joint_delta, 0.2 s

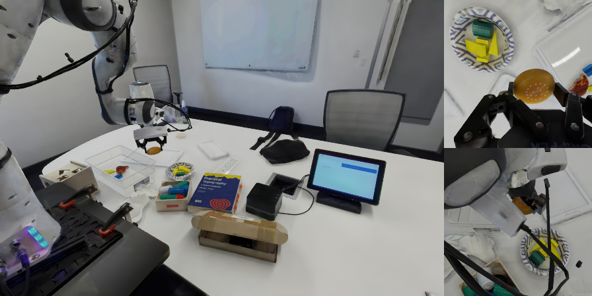R joints -17 38 25 -127 -33 170 -15, 555 147 153, 15 16 -98, -73 68 0, 70. Camera -65 -626 639, 76 46 -46, 51 -86 -3

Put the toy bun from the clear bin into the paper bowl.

R451521521532512465448460
